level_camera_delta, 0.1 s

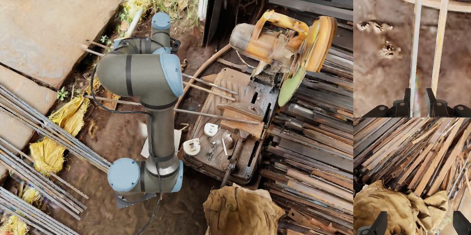R 334 823 -152, 44 88 16, 35 -1 -94, 88. L -91 1233 791, -9 100 3, -33 0 -94, 24. Camera 1420, 0 93 37, 100 0 0

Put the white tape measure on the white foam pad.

L542474448501475494500
